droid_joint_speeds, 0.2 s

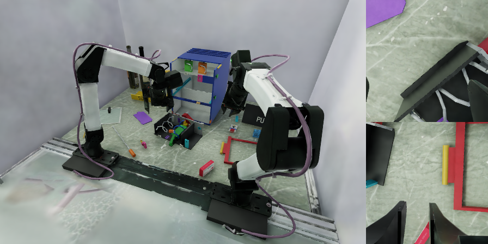R joints 23 58 60 -52 3 23, 230 -200 216, 61 21 -76, 5 -97 -22, 16. L joints -42 99 73 -57 -38 -73, 298 149 111, 48 39 -78, 57 -82 -5, 86. Camera -447 -266 627, 77 29 -58, 35 -94 0

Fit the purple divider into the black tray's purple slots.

[0.00, 0.00, 0.00, 0.00, 0.00, 0.00, 0.82, 0.19, 0.05, -0.17, 0.07, -0.11, -0.28, 0.00]
